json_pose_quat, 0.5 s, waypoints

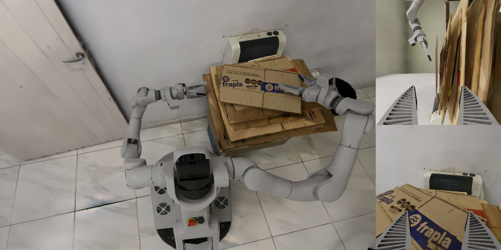R 422 -535 937, 84 35 -41, 38 -92 0, 119. L 469 -110 852, 3 -100 4, 1 -4 -100, 95. Camera -195 30 1735, 46 -3 -89, -8 -100 -1
{"right": {"position": [0.422, -0.535, 0.937], "rotation": [0.107, -0.822, -0.164, -0.535], "gripper": 0.119}, "left": {"position": [0.469, -0.110, 0.852], "rotation": [0.015, -0.009, 0.693, -0.721], "gripper": 0.095}}

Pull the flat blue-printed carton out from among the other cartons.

{"left": {"position": [0.483, -0.169, 0.857], "rotation": [-0.029, 0.037, 0.688, -0.724], "gripper": 0.059}}
